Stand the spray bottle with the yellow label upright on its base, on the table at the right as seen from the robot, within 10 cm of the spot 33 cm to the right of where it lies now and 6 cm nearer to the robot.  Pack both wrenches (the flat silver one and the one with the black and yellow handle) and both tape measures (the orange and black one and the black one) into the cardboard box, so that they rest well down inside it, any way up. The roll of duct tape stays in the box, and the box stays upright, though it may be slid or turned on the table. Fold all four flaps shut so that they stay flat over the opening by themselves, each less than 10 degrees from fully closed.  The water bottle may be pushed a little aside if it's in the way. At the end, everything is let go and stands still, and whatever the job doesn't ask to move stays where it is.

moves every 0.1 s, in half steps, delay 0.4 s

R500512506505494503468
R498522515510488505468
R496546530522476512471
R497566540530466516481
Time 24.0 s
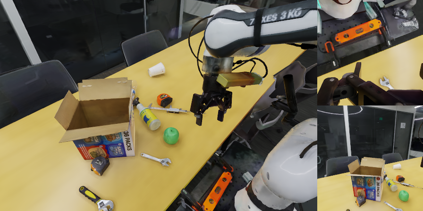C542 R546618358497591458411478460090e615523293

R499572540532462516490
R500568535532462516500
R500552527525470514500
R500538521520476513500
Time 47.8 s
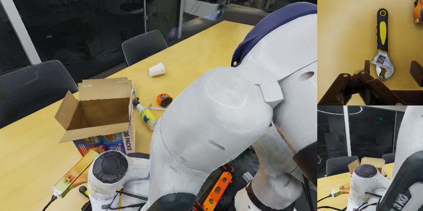C542 R451670322468593520551499586066e547530296

R504498499
R504498499
R504498499
R494512502
R487528504500498500500
R467558514500496500500
R447582526501494502500
R441598534
R444606535
R455594526
R463580515
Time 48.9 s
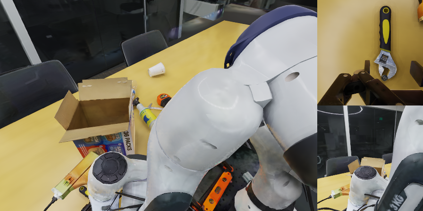C542 R450674321468593518551501586066e544532298

R473558508
R478540504
R484526503
R488518503
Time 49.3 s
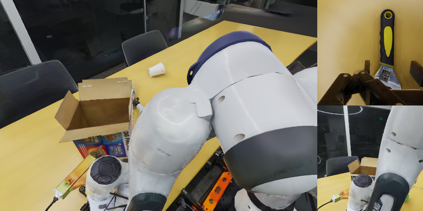C542 R444686326468593518550501587066e533540301

R490514503
R493514504
R495514504
R495514506
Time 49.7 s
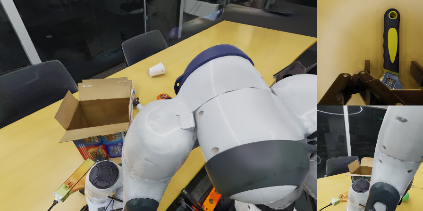C542 R442690326468593518550500587066e529545301

R495512504
R497510503
R496506501
hold
hold
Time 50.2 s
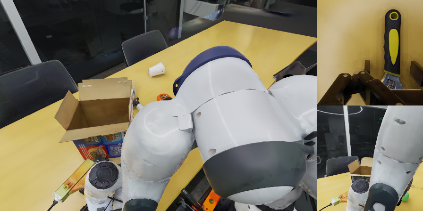C542 R441691326468593518550500587066e529545301

hold
R502496499
R502496499
R502498499
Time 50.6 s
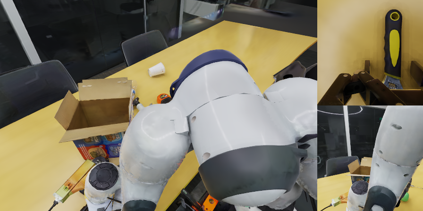C542 R441693327467593518549500587066e528547301

R502498499
R502498499
R502498499
R502498499499500498460
R502498499499500498460
R502498499499500498460
R502498499499500498460
R502498499499500498460
R502498499499500498466
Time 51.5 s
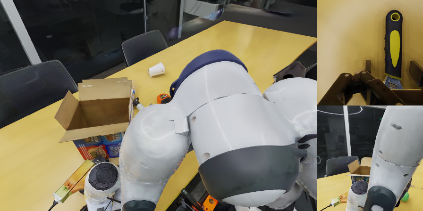C542 R440693326467593518549500587059e528547301

R504498499499500498474
R504498499499500498474
R504498499499500498474
R504498499
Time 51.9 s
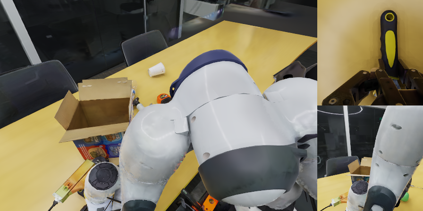C542 R440693327467593518549500587026e528547301

hold
hold
hold
R506478498
